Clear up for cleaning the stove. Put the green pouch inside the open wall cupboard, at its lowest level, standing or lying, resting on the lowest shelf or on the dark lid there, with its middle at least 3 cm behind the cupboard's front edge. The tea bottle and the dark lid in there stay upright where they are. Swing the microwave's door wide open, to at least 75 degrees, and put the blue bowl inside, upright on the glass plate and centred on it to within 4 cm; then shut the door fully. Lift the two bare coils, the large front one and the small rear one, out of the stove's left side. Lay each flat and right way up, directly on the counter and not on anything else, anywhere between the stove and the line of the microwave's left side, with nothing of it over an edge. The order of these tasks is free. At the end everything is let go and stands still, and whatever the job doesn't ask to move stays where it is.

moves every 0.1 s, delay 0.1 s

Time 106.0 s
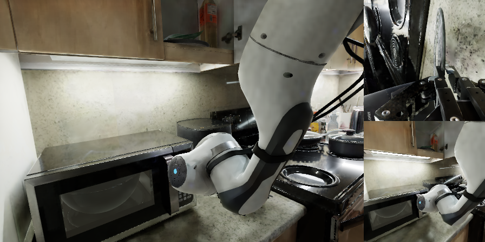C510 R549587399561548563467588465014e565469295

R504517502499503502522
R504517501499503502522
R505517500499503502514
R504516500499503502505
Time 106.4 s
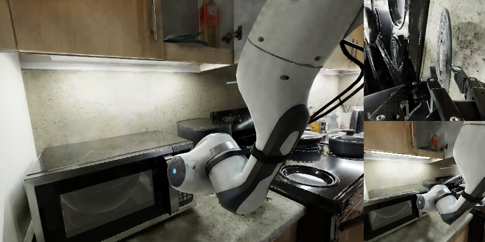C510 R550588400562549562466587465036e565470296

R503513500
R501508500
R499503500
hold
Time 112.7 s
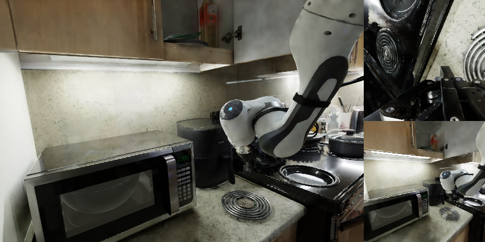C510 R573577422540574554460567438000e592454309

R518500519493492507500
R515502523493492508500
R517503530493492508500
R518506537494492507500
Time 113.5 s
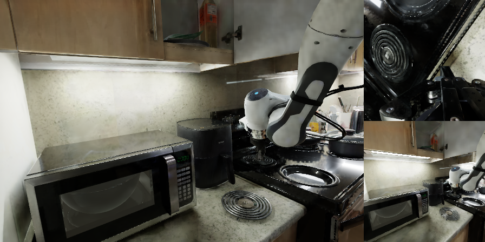C510 R588578440527584547461554426000e596457320

R505517539498494502500
R507518545498494503500
R506515539499495503500
R508516541499495503500
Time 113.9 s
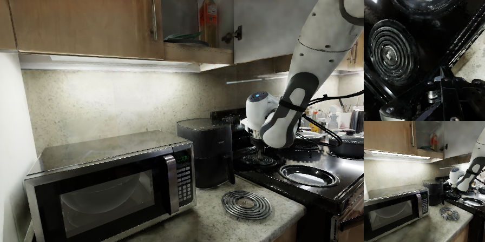C510 R592583451524586545463551422000e595463330

R507516542499494503500
R507516543499494503500
R507514540499495503500
R505516533500495502500
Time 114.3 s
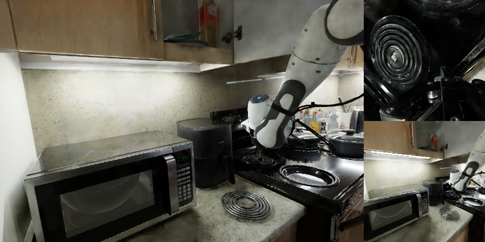C510 R595586459522588543465548420000e596467337

R502518527500496502500
R499518521500497502500
R497516518501497502500
R497513516501497502500
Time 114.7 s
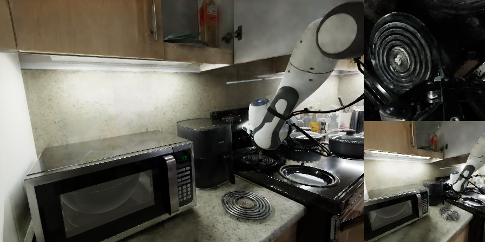C510 R597591465521588542467547418000e598472343

R498510514501498502500
R498509513501498503500
R499508513501498503500
R499509512501498503500
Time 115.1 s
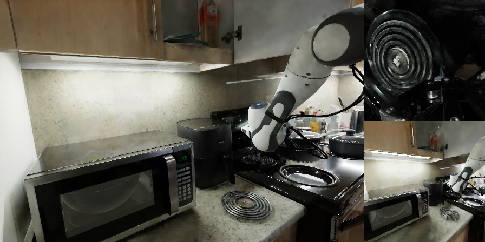C510 R597594467520589542467546418000e598474345

R499507511502498502500
R498505509502498502500
R496503508502498502500
R496501507502498502500
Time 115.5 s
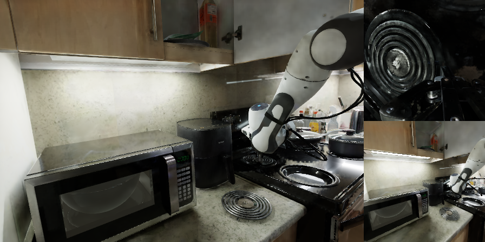C510 R598596468520589541467546417000e598476347

R496500507502498502500
R497500506502498502500
R498501505502498502500
R499501503
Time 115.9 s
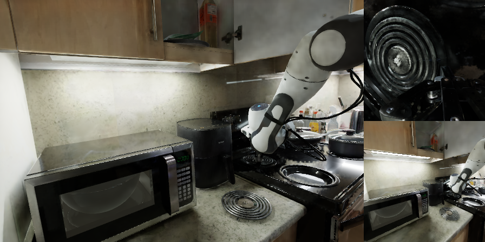C510 R597596469518588543468547418000e598476347

hold
hold
hold
hold
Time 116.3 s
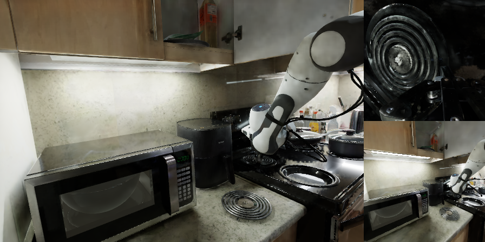C510 R597596470517588544468547418000e599476348

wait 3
R500502499
R501505499
R501507499
R501509499
R501510500
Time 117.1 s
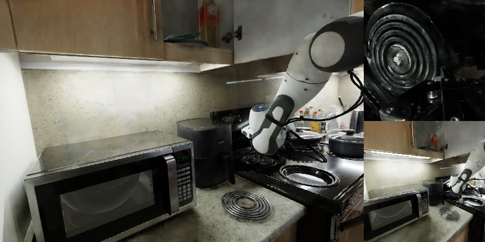C510 R597597469517588544468547418000e599477348

R501511500
R501510500
R501510501
R501510501
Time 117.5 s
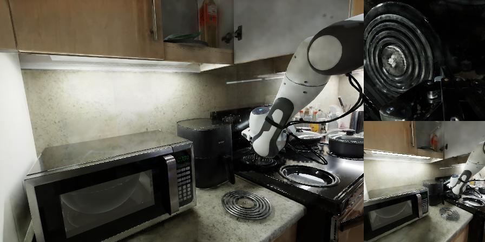C510 R597600469517588543469547417000e598478349

R501510502
R501511501
R500500500500500500500
hold
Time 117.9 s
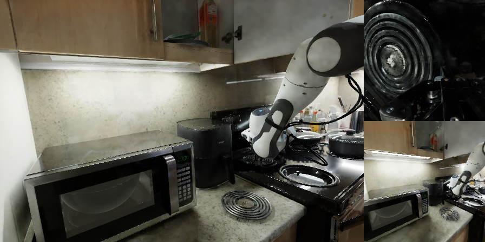C510 R597600469517588544469547417000e598479349

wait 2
R502498501
R503497502500502500500
R504497505
R505498506
R505499507
R505501508
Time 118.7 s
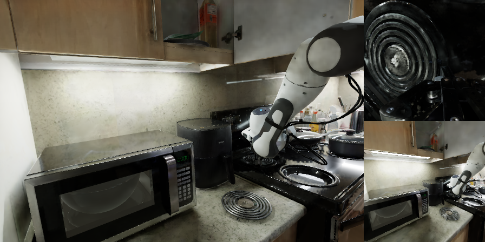C510 R597599471517588545468548418000e599479350

R503502506
R502503503
R502503501
R502502501
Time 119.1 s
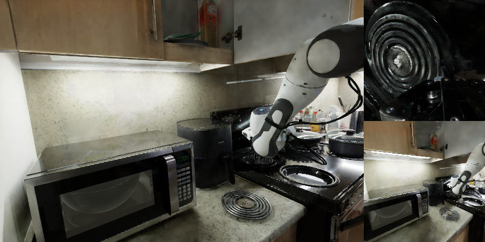C510 R598599472517588545468548418000e599479350

R502502501
R502502501
R502502501
R502501501
R502501501
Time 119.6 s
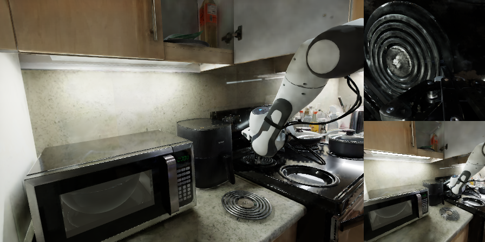C510 R598599472517588544468547418000e599480350

R502501501
R502500501
R502500501
R506500504503500498500
R510499507507500496500
R513495513511501495500
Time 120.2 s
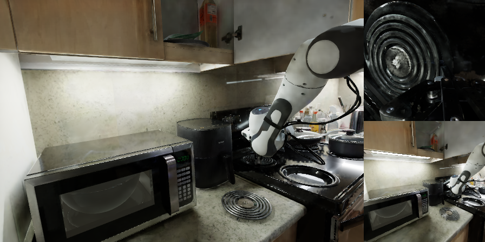C510 R598600472518588544468548418000e597480350

R517491518514501494500
R517482519516500494500
R516473519517500494500
R516464518518500493500
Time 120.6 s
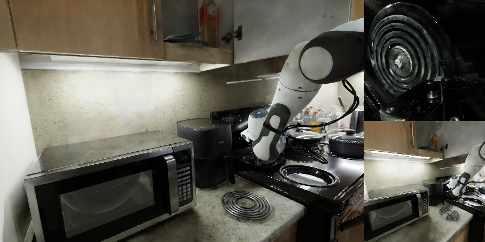C510 R598599472522584550469555422000e591481348

R515455517520500493500
R515450520521500493500
R517449521521500492500
R519452523519500493500
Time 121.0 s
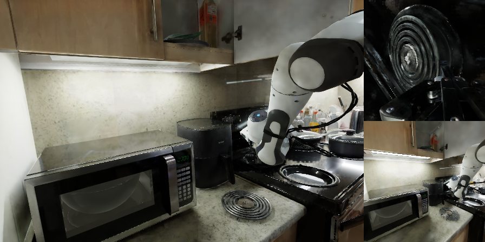C510 R598590474527574561473567431000e581483343

R520456524518500493500
R519468521514500496500
R517480516510500497500
R515491511507501499500
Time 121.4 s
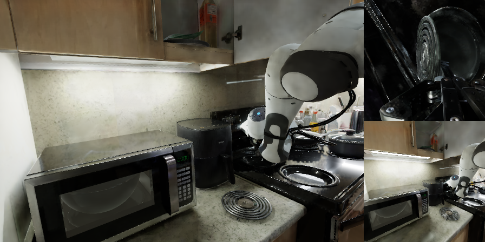C510 R600580478530565570478576439000e575485339

R513496508505501500500
R513499506504502500540
R512500506504502500540
R512501505503502500540
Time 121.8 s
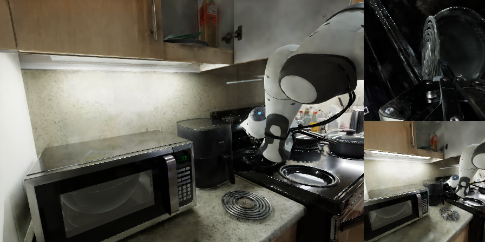C510 R601579479530564571479577440012e574485339

R512502505503502500533
R512503505503502500524
R511504504503502501515
R510504503503502501506
